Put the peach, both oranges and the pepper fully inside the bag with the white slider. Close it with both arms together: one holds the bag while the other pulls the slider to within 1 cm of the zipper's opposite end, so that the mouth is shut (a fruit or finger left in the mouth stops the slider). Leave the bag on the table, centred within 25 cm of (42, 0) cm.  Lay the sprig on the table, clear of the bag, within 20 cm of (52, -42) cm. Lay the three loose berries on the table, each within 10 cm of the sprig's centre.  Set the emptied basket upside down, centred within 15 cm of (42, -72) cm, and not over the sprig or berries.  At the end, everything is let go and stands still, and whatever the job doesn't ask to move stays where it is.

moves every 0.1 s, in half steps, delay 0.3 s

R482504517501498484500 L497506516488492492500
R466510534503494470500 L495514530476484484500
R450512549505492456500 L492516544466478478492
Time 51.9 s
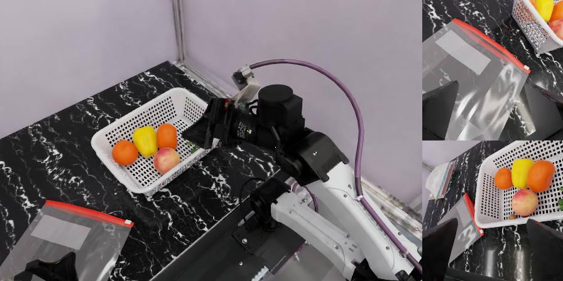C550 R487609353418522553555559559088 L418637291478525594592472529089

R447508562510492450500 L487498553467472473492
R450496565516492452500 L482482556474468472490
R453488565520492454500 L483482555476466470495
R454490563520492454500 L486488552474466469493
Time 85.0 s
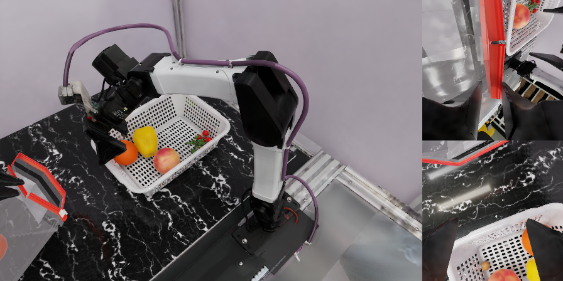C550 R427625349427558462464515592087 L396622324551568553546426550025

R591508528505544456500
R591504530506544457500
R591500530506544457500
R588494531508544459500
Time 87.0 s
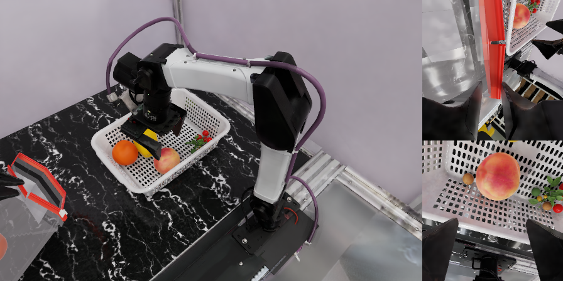C550 R465638363478597509545502590087 L396622324551568553546426550025

R514494505
R513490506
R513488506
R512488505
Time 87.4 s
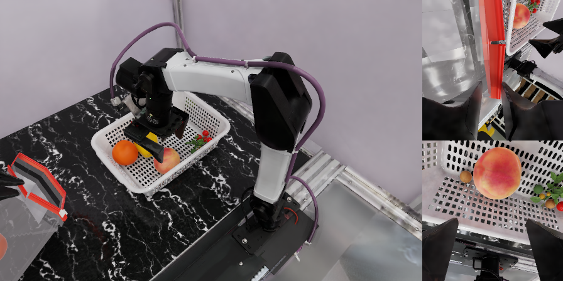C550 R466640362479598508546502589087 L396622324551568553546426550025

R512488505
R513488504
R510490501
R508492500
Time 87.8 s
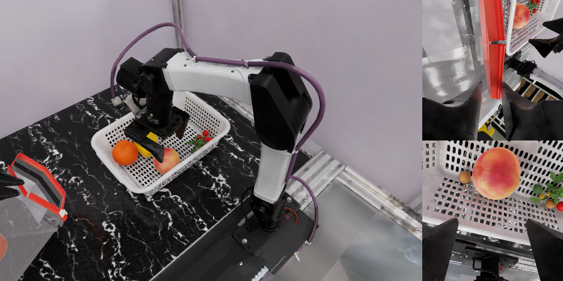C550 R466640363479597509547502588087 L396622324551568553546426550025

R507496498
R505502497
R505502497
hold
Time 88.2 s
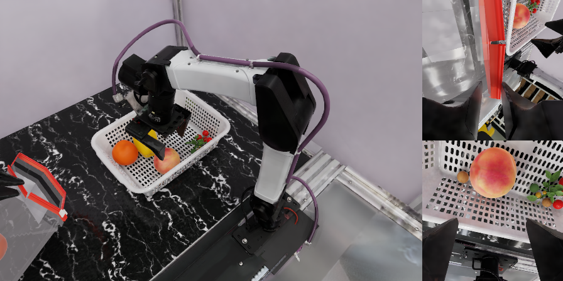C550 R467639363478597510547501588087 L396622324551568553546426550025

hold
hold
hold
hold
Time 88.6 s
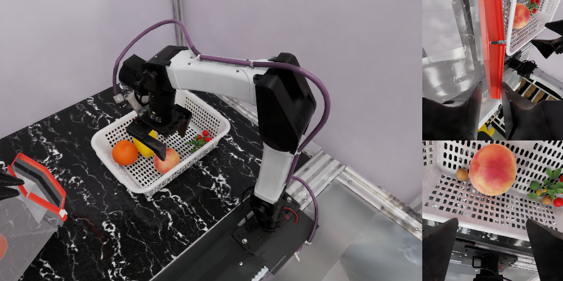C550 R467639363479597510548501588087 L396622324551568553546426550025

R481524512504500504500
R464546522508500510500
R462548525506500511500
R460560523506500508500
R462566522505500507500
R468574517502498504500
R472576513
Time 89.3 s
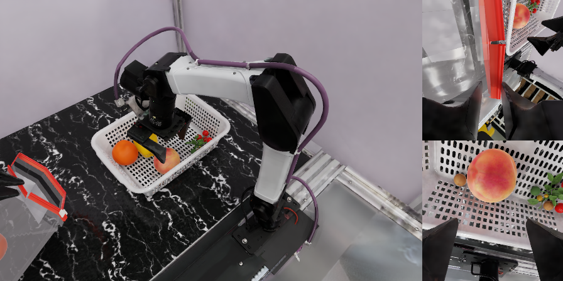C550 R466643364478597511548501588087 L396622324551568553546426550025

R471566514
R471556514
R471544514503498505500
R475538510
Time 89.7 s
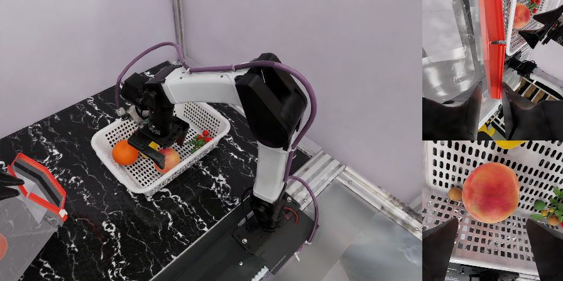C550 R464653365479597511548501588087 L396622324551568553546426550025

R479536508500498503500
R485536505
R486534504
R487534502500498500500
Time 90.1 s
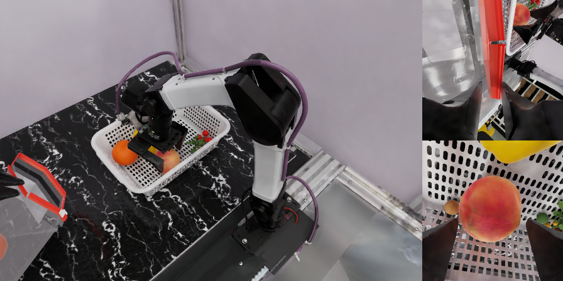C550 R462659366478597511548501588087 L396622324551568553546426550025

R492528500499498499500
R496522499497498497500
R497518497
R496516499
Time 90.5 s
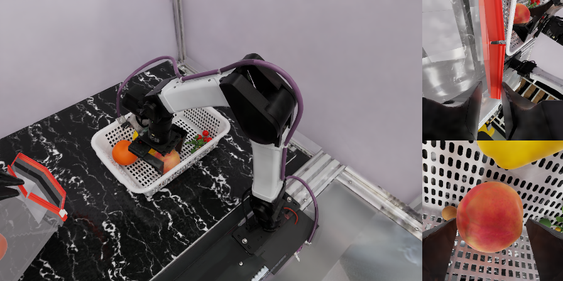C550 R462661367478597511548501588087 L396622324551568553546426550025

R496516499
R496516499
R496516499499498499466
R496516499499498499466
R496514499499498499475
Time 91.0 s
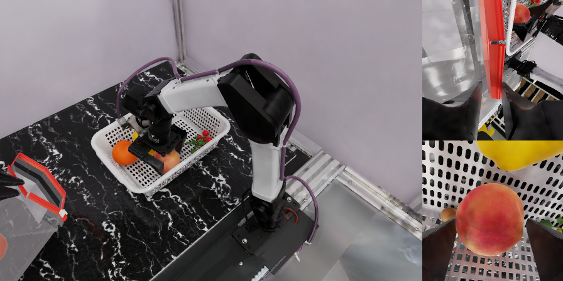C550 R462662367479597511548501588087 L396622324551568553546426550025

R496512499500500500479
R496512499500500500479
R496512499500500500479
R497512500
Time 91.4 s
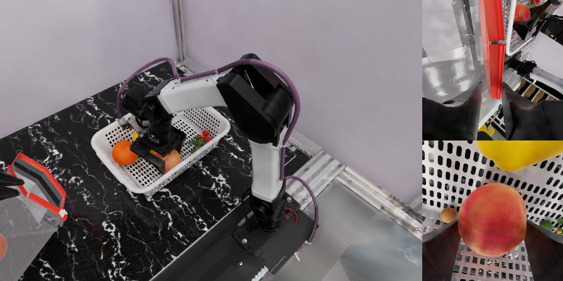C550 R462662367479597511548501588074 L396622324551568553546426550025

R497510500
R497512500
R497510500
R497510500
R497510500
R497510500
R499510501
R499510501
R499510501
R497510500
R497510500
R497512500
R497466500498492509490
R496420499497482516490
R494376500497474524490
R491332498496470531490
R490350496500476530490
R492358485497472530490
R497378473494468527490
R485386465490464529490
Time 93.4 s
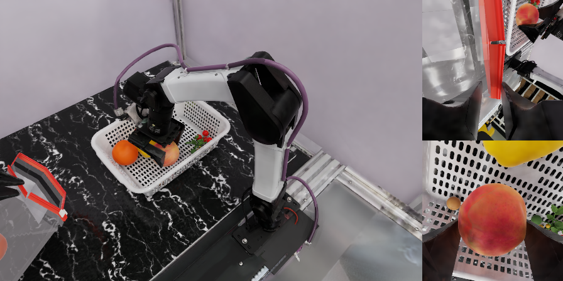C550 R461651368471595507540505591074 L396622324551568553546426550025

R471380466494462537490
R457390456494458543490
R451402450494456546490
R440414447495454547490
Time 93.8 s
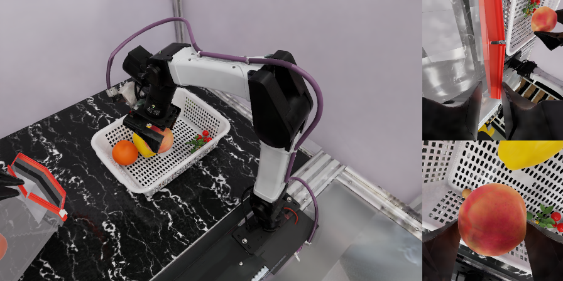C550 R458637368460592502528511595074 L396622324551568553546426550025

R432420444496454550490
R419420446497454554490
R408420444498452560490
R404422446498452560490
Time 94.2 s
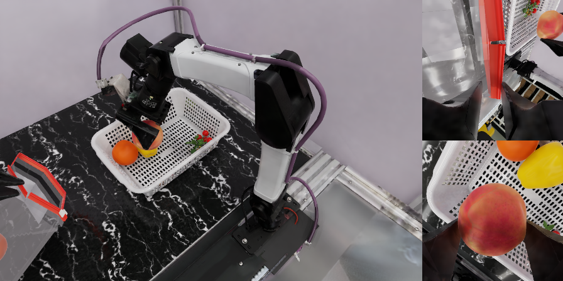C550 R453630363449585490511518598074 L396622324551568553546426550025

R404426446498450560490
R404432446496450558490
R404432446496450558490
R406426446495450560490
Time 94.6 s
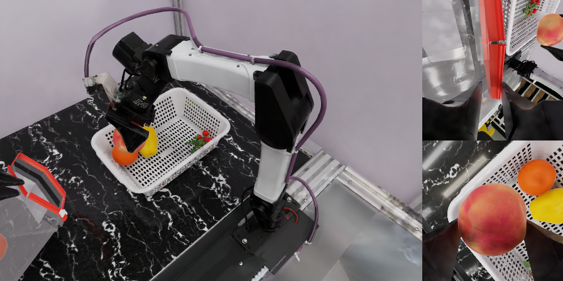C550 R441625356435572476486521597074 L396622324551568553546426550025

R406420446496450561490
R408416444496450561490
R409414443498450562490
R413418441496452561490
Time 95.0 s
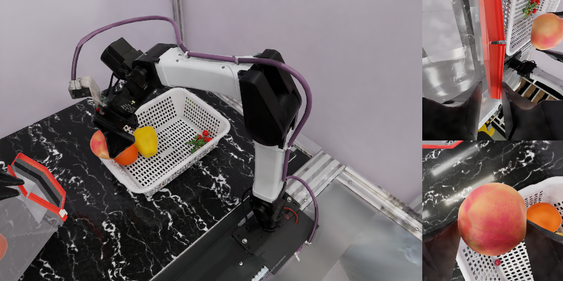C550 R431625352430560462468521592074 L396622324551568553546426550025

R419422441496452558490
R427434440497460551490
R433444440500466545490
R443460438500474535490
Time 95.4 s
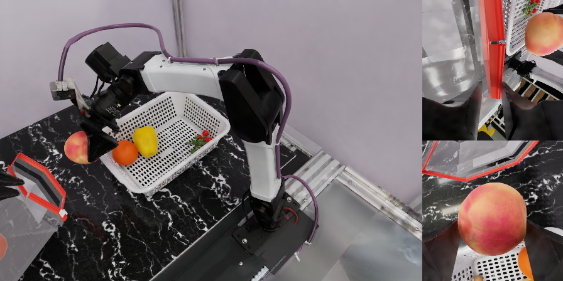C550 R419622346428545447448515584074 L396622324551568553546426550025

R450472439500480530490
R457490443498486520490
R463506448497490516490
R465522452498494511490
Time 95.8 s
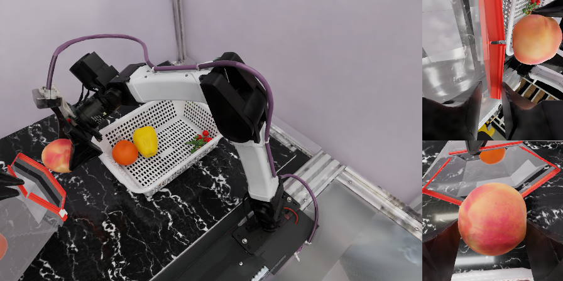C550 R410622339429535438436507577074 L396622324551568553546426550025

R465530455499496510490
R461528457501498511490
R461518460501498511490
R463508464501500511490
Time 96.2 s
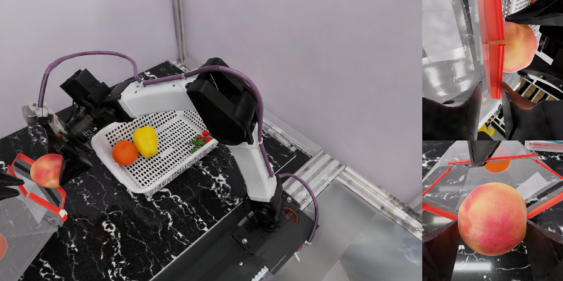C550 R404629332431532435433506574074 L396622324551568553546426550025

R472490475501500511490
R476486479501500511490
R479486481502500510490
R480490480500500508490
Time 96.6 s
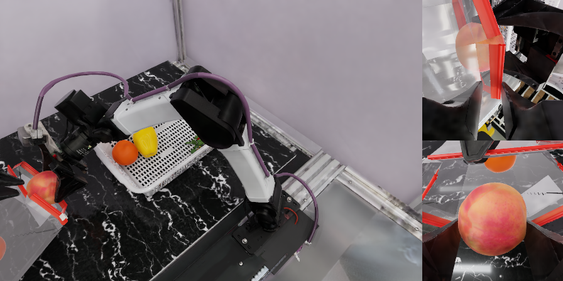C550 R400637327431531434432506573074 L396622324551568553546426550025

R482494478500500506490
R485492478500498506490
R485490481500498506490
R485488481500498506490
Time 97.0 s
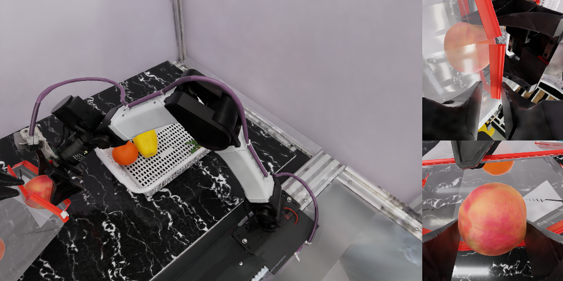C550 R397638325430530435433504574074 L396622324551568553546426550025

R485484481499500507490
R488478484500500508490
R489472488500500508490
R492472490500498508490
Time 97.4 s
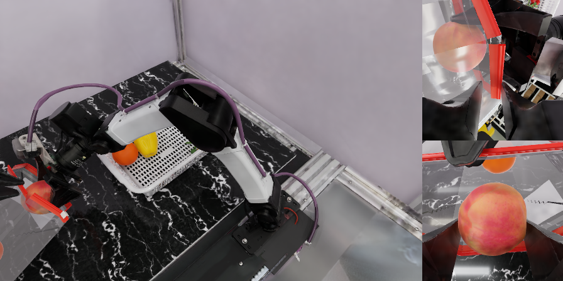C550 R396641324431531435433505574074 L396622324551568553546426550025

R495474490499498507490
R495474490500498506490
R495474490500498506490
R495476490500498506490
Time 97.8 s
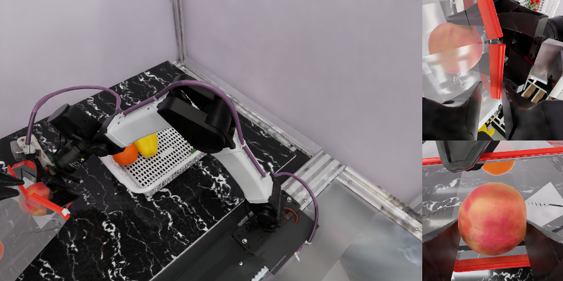C550 R395641323430531435433504574074 L396622324551568553546426550025

R497476492500498506490
R497476495
R497478500
R497478500
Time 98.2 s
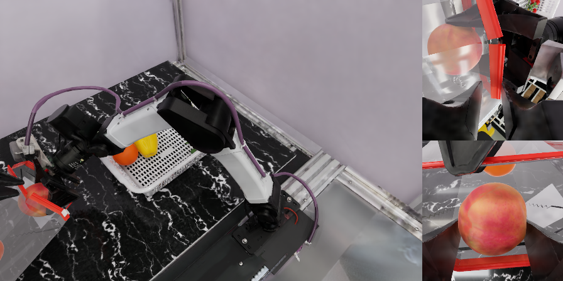C550 R395641322431530435433504574074 L396622324551568553546426550025

R497480500
R497480500
R497480500
R497480500
R499482501
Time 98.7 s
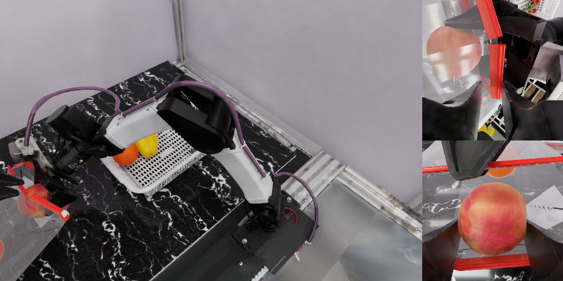C550 R395641322431530435432504574074 L396622324551568553546426550025

R500488500
R500496500
hold
R500506500
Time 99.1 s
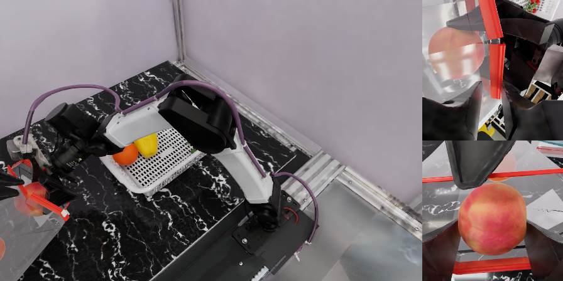C550 R394639322430529435432503574074 L396622324551568553546426550025

R500506500
R500506500
R500504500
R500504500
R500504500
R500504500
R501506501
R503506500
R501506499
R505508497498498496514
R510512495497498492514
R538486515494496489513
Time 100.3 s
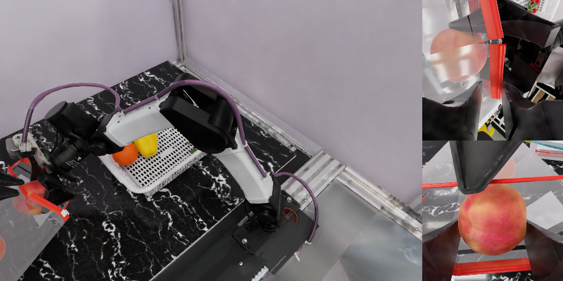C550 R394638322430529435432502574074 L396622324551568553546426550025

R564458536494496486500
R585428558492496488500
R595402574494498492500
R592414574497498495500
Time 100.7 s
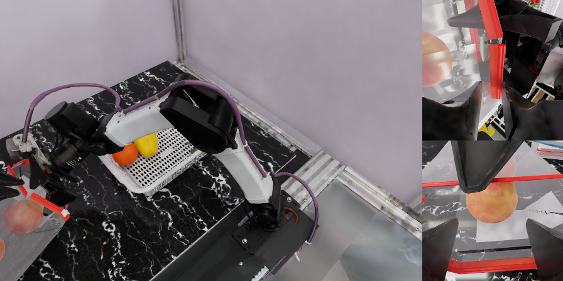C550 R396638322432530433431505573087 L396622324551568553546426549025

R586444563498498490500
R579480550499498486500
R578510551506504478500
R577522558514510475500
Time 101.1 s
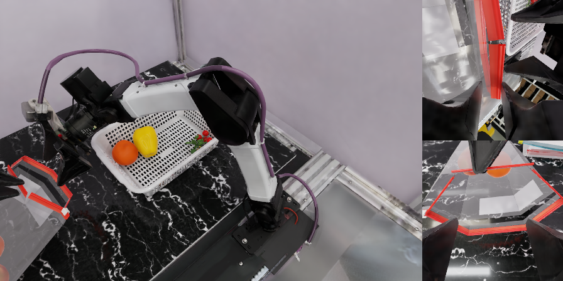C550 R407621336429528436434503575087 L396622324551568553546426549025

R565520550517512478500
R564522557524516476500
R566530564531520474500
R555530555527518476500
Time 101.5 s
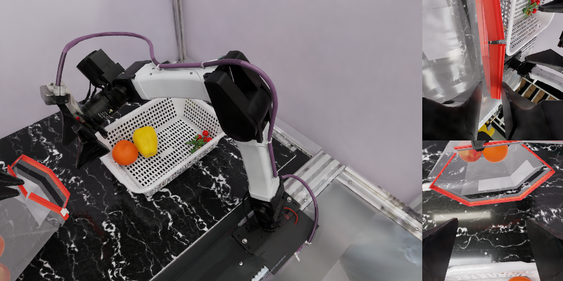C550 R415621344429536440437505577087 L396622324551568553546426549025

R561534563530522473500
R565536569534524471500
R557532556527520476500
R563532565530522473500
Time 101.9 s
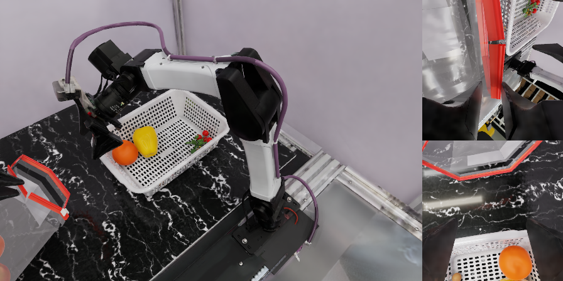C550 R421623352428548451443500582087 L396622324551568553546426549025

R570538568530524470500
R561538555524520473500
R567542560525522472500
R571546564527522470500
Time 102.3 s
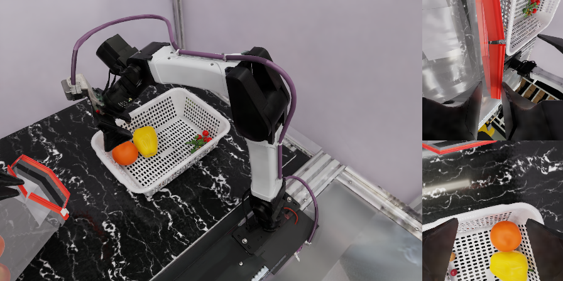C550 R426625359428558463450492586087 L396622324551568553546426549025

R573558568530524470500
R572566570528524472500
R558558549520518478500
R544558532513510485500
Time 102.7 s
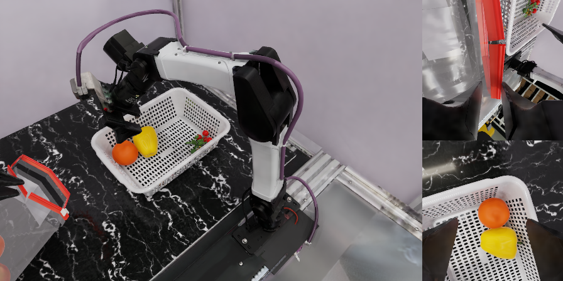C550 R433627370430569481459483590087 L396622324551568553546426549025

R535554518508506488500
R533554511505504491500
R530550508502504491500
R527544508503502494500
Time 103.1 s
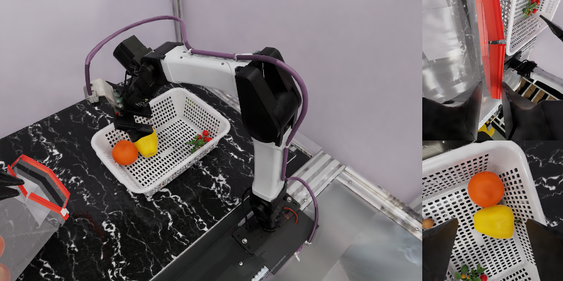C550 R438633374434575490463480591087 L396622324551568553546426549025

R525536509503502494500
R523532507503502494500
R524532506503502494500
R526534504501502493500
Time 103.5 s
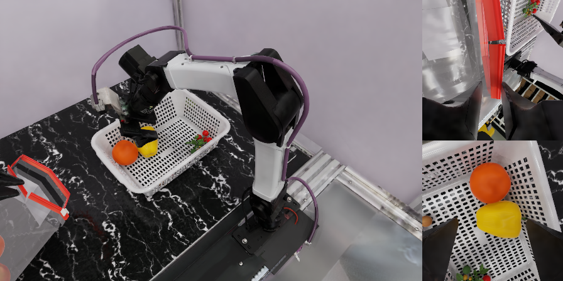C550 R441640374436576490463481591087 L396622324551568553546426549025

R527534503501502493500
R523528504501502493500
R520524505503502494500
R520520505
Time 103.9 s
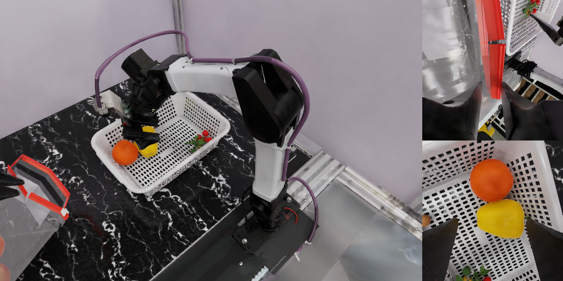C550 R441641374436576490463481591087 L396622324551568553546426549025

R520520505500502494500
R521520503501502493500
R521518503500502494500
R520518502500502494500
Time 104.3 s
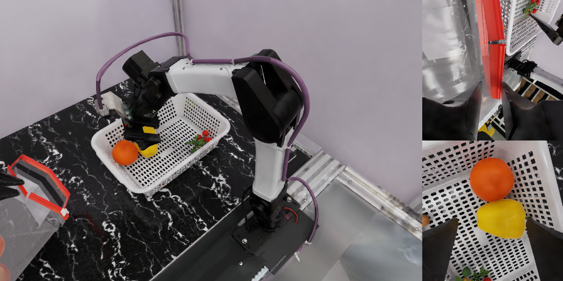C550 R441642374436576490463481591087 L396622324551568553546426549025

R513510501
R506504503
hold
hold
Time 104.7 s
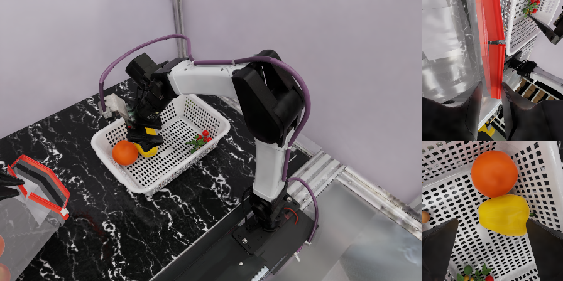C550 R444645375438578491464482591087 L396622324551568553546426549025

hold
R492504503508504512500
R482506508517506526500
R474512509519508533500
R461508513520510537500
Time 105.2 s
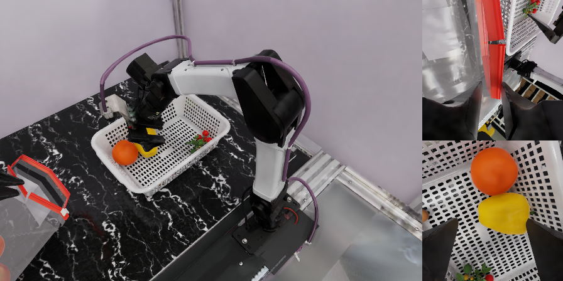C550 R444645375437578491464481591087 L396622324551568553546426549025

R441518515514508529500
R434532508507506517500
R426540501502504510500
R430554497
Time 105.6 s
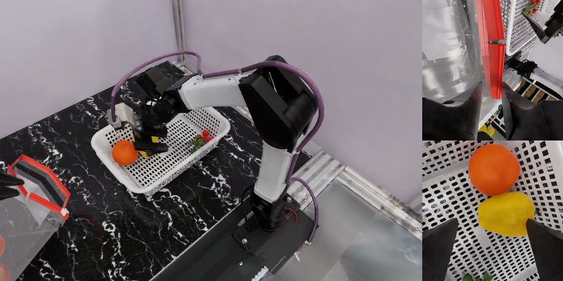C550 R445650375430572499469471591087 L396622324551568553546426549025

R448542501
R458538502496504499500
R460534502496504499500
R458526502
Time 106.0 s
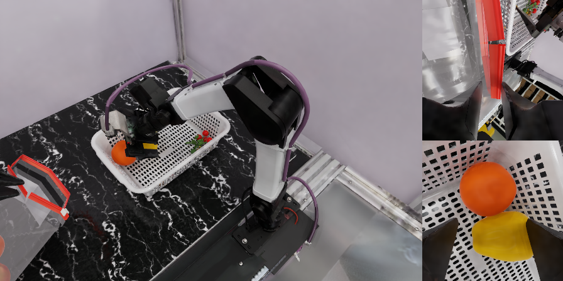C550 R436655375427568501470467590087 L396622324551568553546426549025

R455520500
R457514499
R459512501
R462514501497502503500
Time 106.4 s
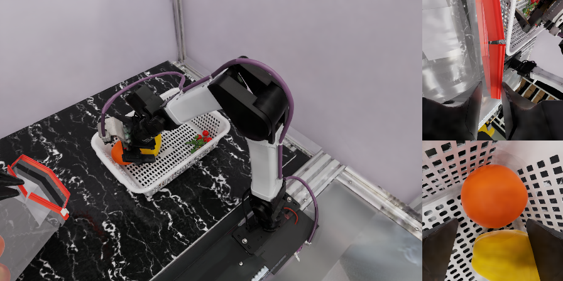C550 R434661375429570500470469590087 L396622324551568553546426549025

R462514501
R465512500
R472510499
R477508496496500502500
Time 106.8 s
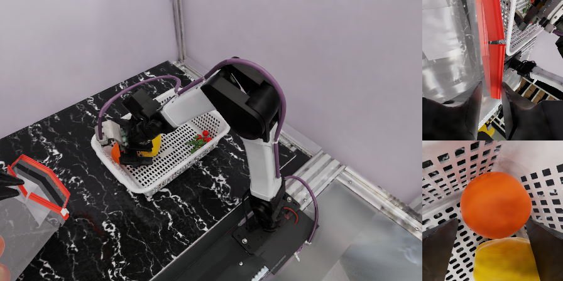C550 R432663375429570500470470591087 L396622324551568553546426549025

R479504497
R479506497
R479506497
R479506497
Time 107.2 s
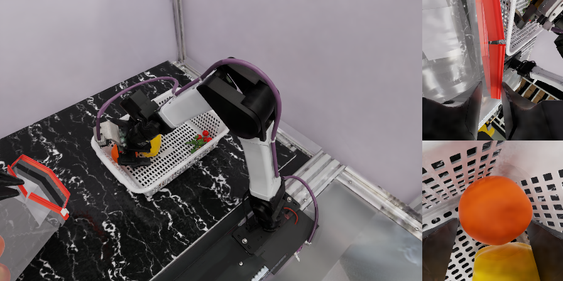C550 R431664375428570500471470591087 L396622324551568553546426549025

R480506495496500502465
R483506495497500500465
R488502495499500501475
R493502496499500501480
R496502496500500500481
R499502499500500500481
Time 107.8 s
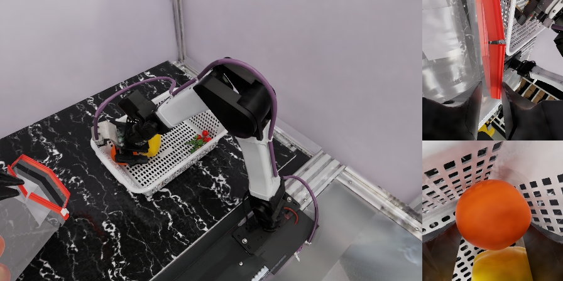C550 R429664375428570500471471591073 L396622324551568553546426549025

hold
hold
hold
hold
